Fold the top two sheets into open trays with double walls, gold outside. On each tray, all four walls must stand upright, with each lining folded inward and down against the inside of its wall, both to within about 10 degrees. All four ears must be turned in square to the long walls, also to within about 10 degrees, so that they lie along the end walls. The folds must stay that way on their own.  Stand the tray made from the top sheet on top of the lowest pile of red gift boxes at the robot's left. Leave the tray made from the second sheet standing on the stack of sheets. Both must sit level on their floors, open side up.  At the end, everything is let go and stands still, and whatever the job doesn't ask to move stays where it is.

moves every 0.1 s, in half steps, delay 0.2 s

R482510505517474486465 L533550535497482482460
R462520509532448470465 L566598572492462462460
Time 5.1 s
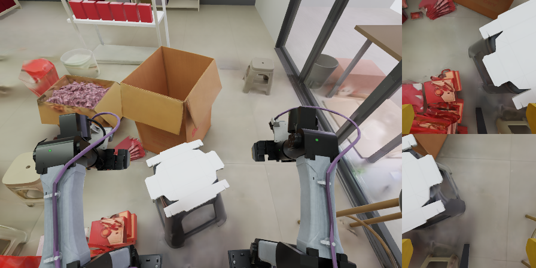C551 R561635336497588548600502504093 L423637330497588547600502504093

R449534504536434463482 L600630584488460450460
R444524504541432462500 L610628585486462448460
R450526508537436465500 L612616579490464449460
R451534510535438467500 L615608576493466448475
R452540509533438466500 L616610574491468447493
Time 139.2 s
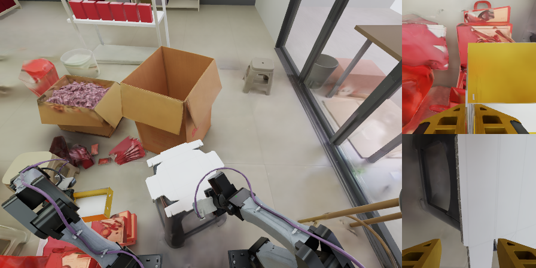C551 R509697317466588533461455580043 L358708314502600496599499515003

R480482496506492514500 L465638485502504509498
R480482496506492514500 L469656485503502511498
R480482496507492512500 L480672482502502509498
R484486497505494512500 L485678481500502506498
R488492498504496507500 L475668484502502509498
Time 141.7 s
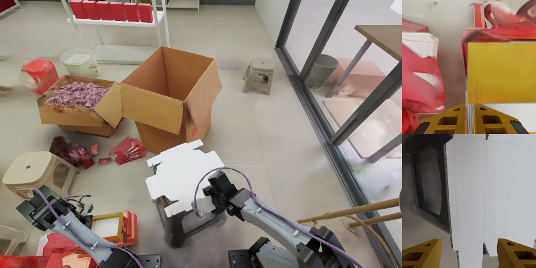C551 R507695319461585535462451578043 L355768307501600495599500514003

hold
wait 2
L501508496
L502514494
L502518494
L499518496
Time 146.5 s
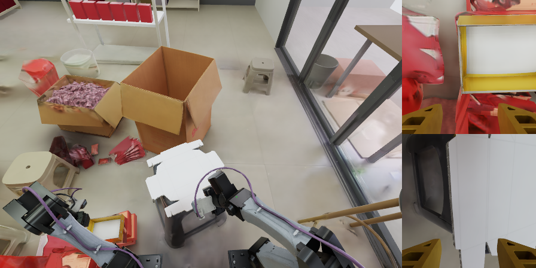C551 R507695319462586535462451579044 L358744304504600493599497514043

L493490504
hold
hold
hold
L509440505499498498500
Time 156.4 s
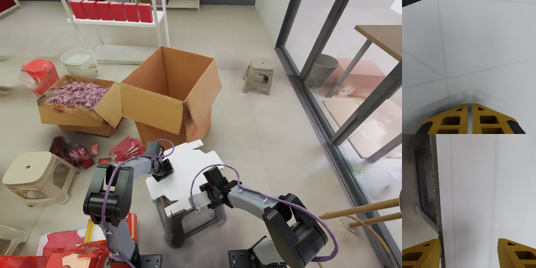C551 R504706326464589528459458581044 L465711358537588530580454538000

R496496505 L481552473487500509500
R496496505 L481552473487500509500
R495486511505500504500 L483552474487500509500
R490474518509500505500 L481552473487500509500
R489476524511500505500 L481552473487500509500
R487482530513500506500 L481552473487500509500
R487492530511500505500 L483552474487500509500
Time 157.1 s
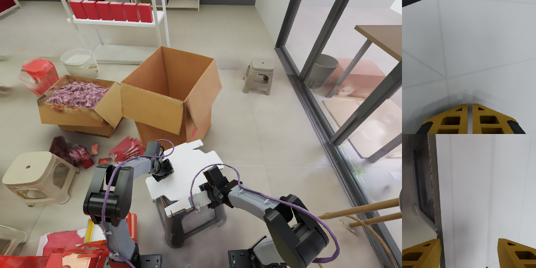C551 R503704327463588529460456580044 L465711358537588530580454538000

R494506519508500502500 L481552473487500509500
R505524506 L483552474487500509500
R511534491493500494500 L483552474487500509500
R514540481492500493500 L481552473487500509500
R515544477488500490500 L481552473487500509500
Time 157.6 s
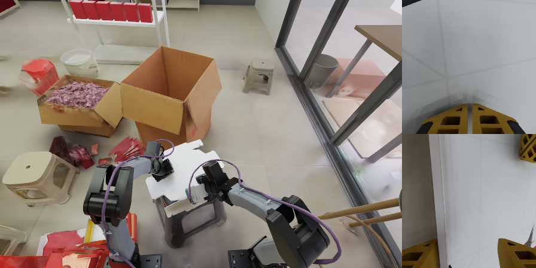C551 R499698335456581540463444574044 L465711358537588530580454538000

R516546474486500490500 L483550474487500509500
R519550472484500489500 L483552474487500509500
R519550470484500489500 L481552473487500509500
R519550470484500489500 L481552473487500509500
R519552470484500489500 L481552473487500509500
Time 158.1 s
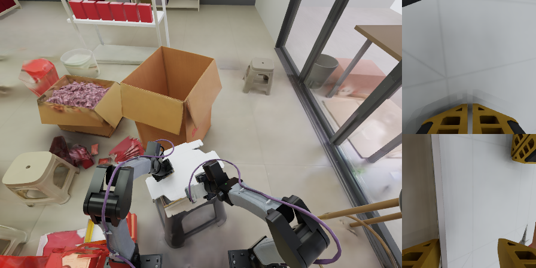C551 R498697336455579542464442573044 L465711358537588530580454538000

R519550470484500489500 L483552474487500509500
R519544470484500489500 L483552474487500509500
R515528477490500493500 L481552473487500509500
R511516484493500494500 L481552473487500509500
R508512488493500494500 L481552473487500509500
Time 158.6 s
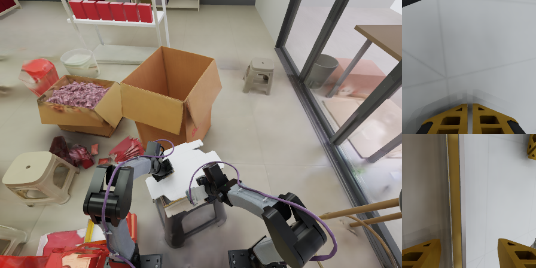C551 R500701334457582538463446575044 L465711358537588530580454538000

R507508492495500496500 L483552474487500509500
R508506494 L481552473487500509500
R506504495 L481552473487500509500
R503502497 L481552473487500509500
L481552473487500509500
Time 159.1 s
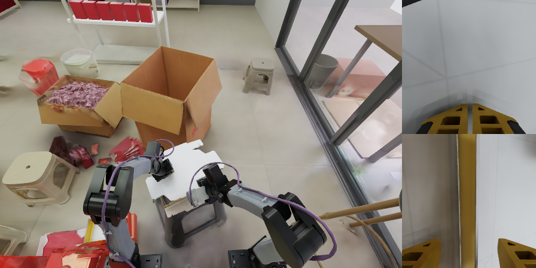C551 R501703332459584536462448576044 L465711358537588530580454538000

L483552474487500509500
L483552474487500509500
L481552473487500509500
R495512494496502499470 L481552473487500509500
R491524487493502496470 L481552473487500509500
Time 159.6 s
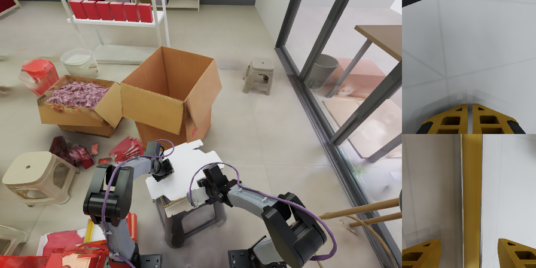C551 R501703332459584536461449577044 L465711358537588530580454538000

R494522486479502492471 L483552474487500509500
R498516485467502490485 L483552474487500509500
R500500494464504487500 L481552473487500509500
R504500487462502487500 L481552473487500509500
R507502475460500486500 L481552473487500509500
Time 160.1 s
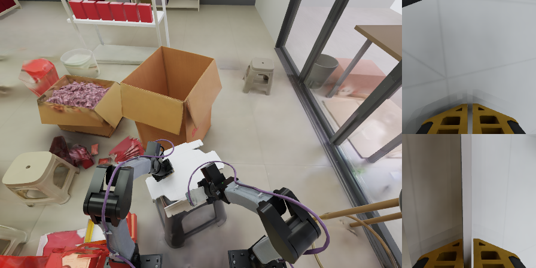C551 R500705332463589528460458581003 L465711358537588530580454538000

R510502467460500486500 L481552473487500509500
R515496456444498477498 L481552473487500509500
R522490446428498468498 L483552474487500509500
R522480446415498462498 L483552474487500509500
R523470444410500459498 L483552474487500509500
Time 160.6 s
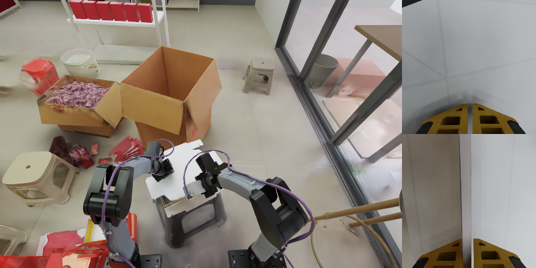C551 R499703334472596510457478588003 L464711358537588530580454538000

R522466446406500457498 L483552474487500509500
R522462448404500457498 L483552474487500509500
R500478487426500469498 L481552473487500509500
R477496527447500480498 L483552474487500509500
R482498520469502491526 L483552474487500509500
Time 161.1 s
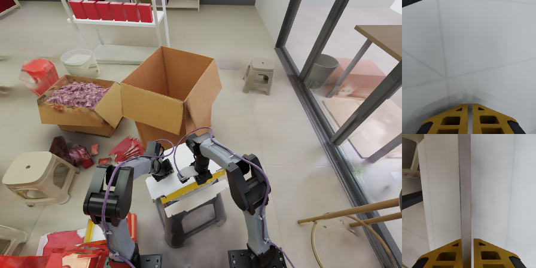C551 R497698339492595470457524587003 L464711358537588530580454538000

R486496511486502498526 L481552473487500509500
R500502492501500502517 L481552473487500509500
R513500479504500501500 L483552474487500509500
R513500479 L483552474487500509500
R504482495509500505500 L483552474487500509500
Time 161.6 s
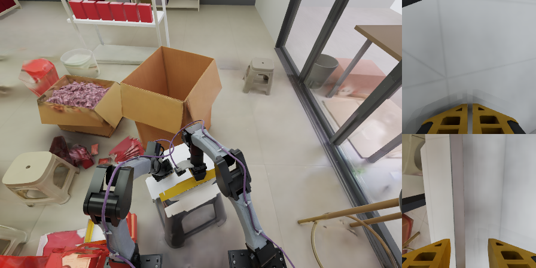C551 R496701340498591458459538583028 L464711358537588530580454538000

R493470508513500506500 L481552473487500509500
R496470505509500505500 L481552473487500509500
R499472502506500502500 L483552474487500509500
R500474500 L483552474487500509500
R501476498 L481552473487500509500
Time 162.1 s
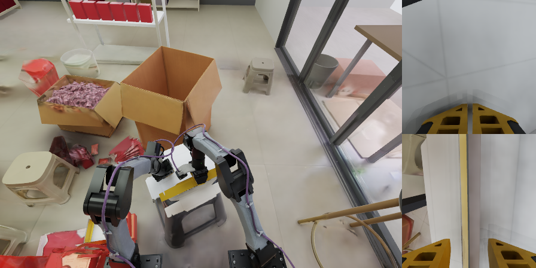C551 R497702339497592460459535584028 L464711358537588530580454538000

R501482498 L481552473487500509500
R503490497 L483552474487500509500
R503498497 L481552473487500509500
R505500497 L481552473487500509500
R503500497 L483552474487500509500
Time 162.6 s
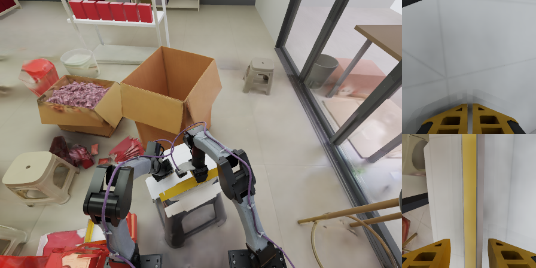C551 R496699340495593463458532585028 L464711358537588530580454538000

R504500495 L483550474487500509500
R504500495 L481552473487500509500
R503500497 L483552474487500509500
L481552473487500509500
L481552473487500509500
L483552474487500509500
L483552474487500509500
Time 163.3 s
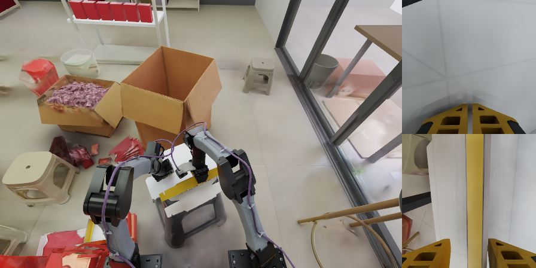C551 R497698339497592462459534585028 L464711358537588530580454538000

L481552473487500509500
L481552473487500509500
L483550474487500509500
L483550474487500509500
L483552474487500509500
L481552473487500509500
R479496535540500520519 L481552473487500509500
R458488571580500540519 L483550474487500509500
R457476575596500548522 L483552474487500509500
R450458583602500551512 L483552474487500509500
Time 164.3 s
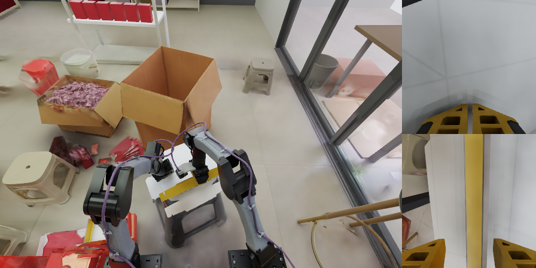C551 R498700339494595468458526587046 L464711358537588530580454538000

R447460580598500550522 L481552473487500509500
R452472569592500548517 L483550474487500509500
R460486557587500545521 L483552474487500509500
R464484552585500544513 L481552473487500509500
R465486548577500542506 L481552473487500509500
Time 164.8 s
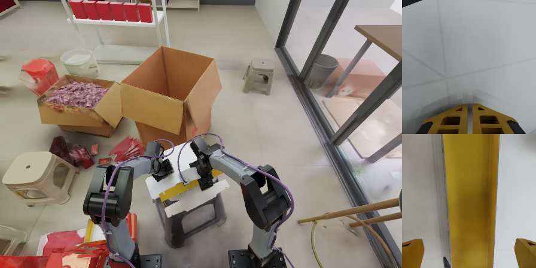C551 R497699341472595513458476587080 L464711358537588530580454538000

R468486543572498538500 L483552474487500509500
R470486539557498532500 L483552474487500509500
R474482532545496524500 L483550474487500509500
R472482544531496515494 L483552474487500509500
R473492548517496507494 L481552473487500509500
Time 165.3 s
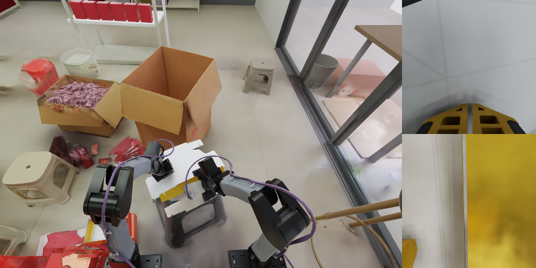C551 R498706339462585535462451578086 L464711358537588530580454538000

R477494543499496502500 L483552474487500509500
R481494536486496498500 L483550474487500509500
R482486532480496496500 L481552473487500509500
R483488528476496495500 L481552473487500509500
R472482538484496497500 L483552472487500509500
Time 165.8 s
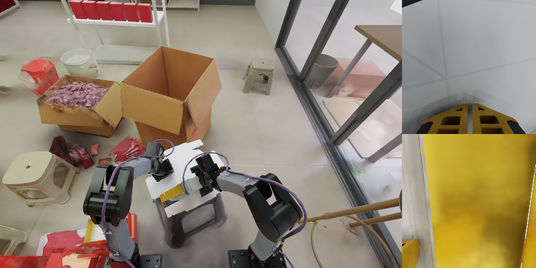C551 R495704346463587533461454580081 L464711358537588530580454538000

R463472545496498501500 L483552474487500509500
R467474542505498506500 L481552473487500509500
R474482532508498509500 L483552474487500509500
R484496518506498508500 L483552474487500509500
R485500514507498506500 L483552474487500509500
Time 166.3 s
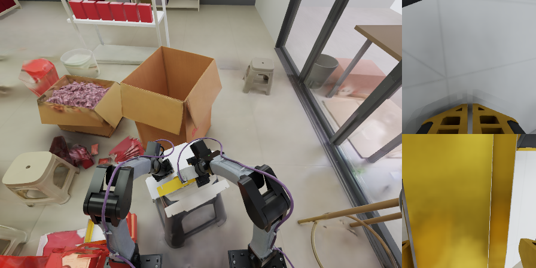C551 R492700351467591526460461583081 L464711358537588530580454538000

R483500514506498508500 L481552473487500509500
R485500514506498508500 L481552473487500509500
R485500514507498506500 L483552474487500509500
R483500514507498506500 L481552473487500509500
R486496512507498506500 L481552473487500509500
R490494512505498506500 L483552474487500509500
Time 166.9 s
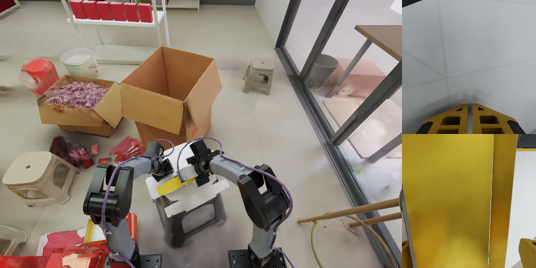C551 R492700352467590527460461583081 L464711358537588530580454538000

R491494508505498506500 L483552474487500509500
R492494506503498505500 L481552473487500509500
R493496504 L483552474487500509500
R495496503 L481552473487500509500
R496498501 L483550474487500509500
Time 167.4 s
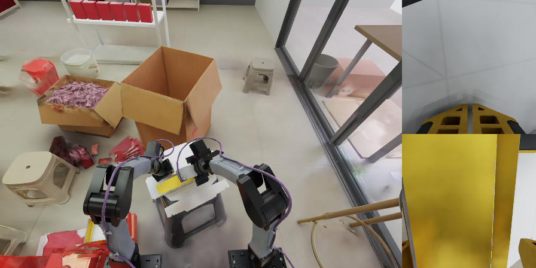C551 R491700353465589528460459582081 L464711358537588530580454538000

L483550474487500509500
L481552473487500509500
L481552473487500509500
L483552474487500509500
L483552474487500509500
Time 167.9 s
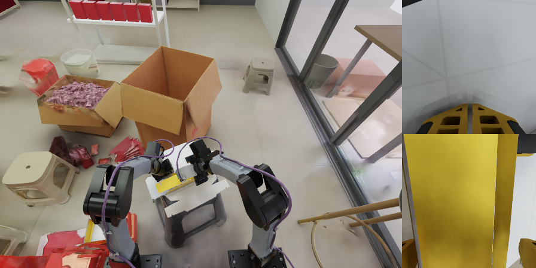C551 R490700353464589528460458582081 L464711358537588530580454538000

R522480463468500482500 L481552473487500509500
R542460429435500466500 L481552473487500509500
R543434427433500465478 L483552474487500509500
R548428424441502468478 L483552474487500509500
R552448417447502469478 L483552474487500509500
R557474413445502469489 L483552474487500509500
R547500433450502471494 L481552473487500509500
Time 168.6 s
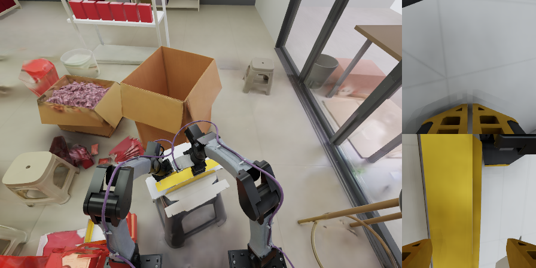C551 R489684353470595511457476587054 L464711358537588530580454538000

R534510456459502475500 L483552474487500509500
R529510467468502480500 L483552474487500509500
R531506465476502482500 L481552471487500509500
R535504460479502485500 L481552473487500509500
R534502462481502486500 L483552472487500509500
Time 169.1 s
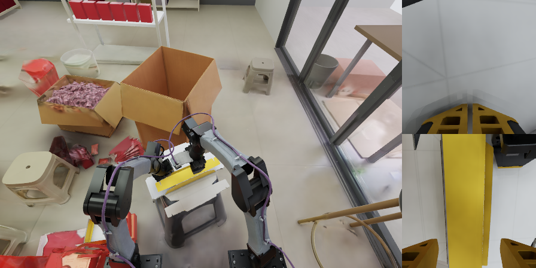C551 R489684351477597498456491589049 L464711358537588530580454538000

R532502464483502487500 L483552472487500509500
R531500465483502487500 L481552473487500509500
R528502469484502489500 L481552471487500509500
R524500474486502490500 L483552472487500509500
R518500480490500491500 L483552472487500509500
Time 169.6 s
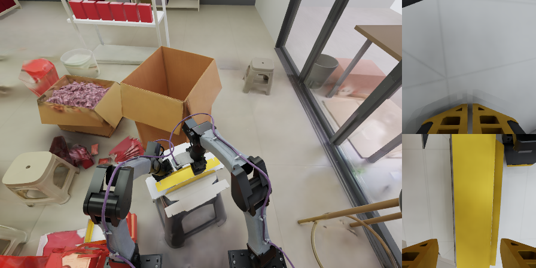C551 R491684348479598494456496590049 L464711358537588530580454538000

R511498484493500494500 L481552471485500508500
R507500492 L481552473487500509500
R503502497 L483552472487500509500
L483552472487500509500
L481552473487500509500
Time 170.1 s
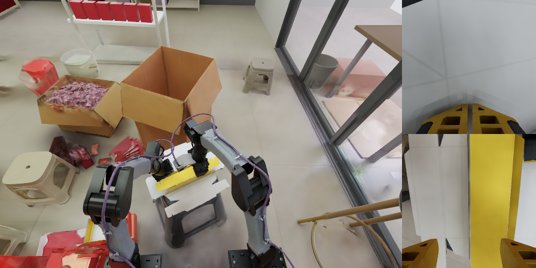C551 R493684346482598490456501590049 L464711358537588530580454538000

L483552472487500509500
R489522522506500502505 L483552472487500509500
R480540540511500505505 L481552471487500509500
R483568537509500505500 L481552471485500508500
R488586528508500502500 L483552474485500508500
R493590517 L483550474485500508500
